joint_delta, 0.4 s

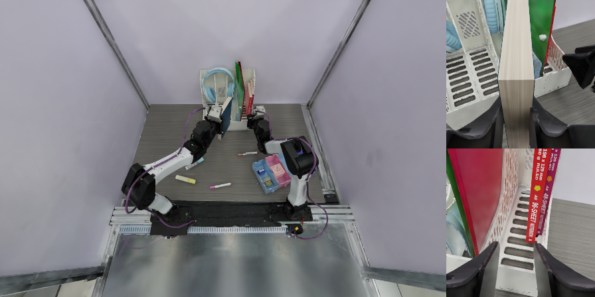R joints 21 112 57 55 10 -1, 522 -132 159, 98 20 -3, 20 -98 1, 33. L joints -39 85 59 22 -16 0, 403 39 284, 92 -39 -7, -39 -92 -1, 19. Camera -167 10 966, 50 2 -86, 0 -100 -3

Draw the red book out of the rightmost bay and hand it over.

R499609661481592496499 L463611629534245522481
